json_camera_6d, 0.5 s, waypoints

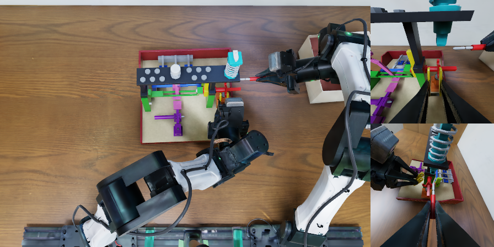R 199 -121 817, -86 9 51, -4 -99 10, 9. L 106 -52 848, -6 -83 55, 100 -5 3, 22. Camera 900, 0 -32 -95
{"right": {"position": [0.199, -0.121, 0.817], "rotation": [-0.516, -0.067, -0.854, -0.039, -0.994, 0.102], "gripper": 0.009}, "left": {"position": [0.106, -0.052, 0.848], "rotation": [-0.005, -0.554, -0.833, 0.998, -0.050, 0.027], "gripper": 0.022}}

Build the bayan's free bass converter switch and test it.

{"right": {"position": [0.197, -0.120, 0.803], "rotation": [-0.487, -0.042, -0.872, -0.033, -0.997, 0.066], "gripper": 0.000}, "left": {"position": [0.116, -0.074, 0.835], "rotation": [-0.001, -0.546, -0.838, 0.999, -0.038, 0.024], "gripper": 0.000}}
